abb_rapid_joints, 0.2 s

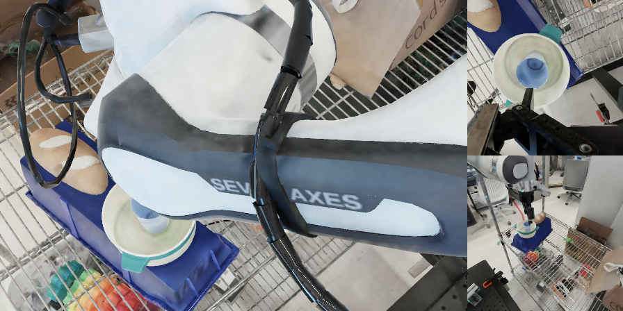R joints 28 20 -10 -104 4 124 -142, 606 204 289, 1 2 -100, -37 -93 -2, 88. Camera 337 332 855, 38 -28 -88, -60 -80 0
MoveAbsJ [27.8,19.5,-10.3,-104.4,4.3,124.2,-142.5], vmax, fine, tool0;
g_MoveTo 88.4;

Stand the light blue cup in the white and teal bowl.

MoveAbsJ [27.3,16.8,-10.6,-107.5,3.1,123.9,-144.9], vmax, fine, tool0;
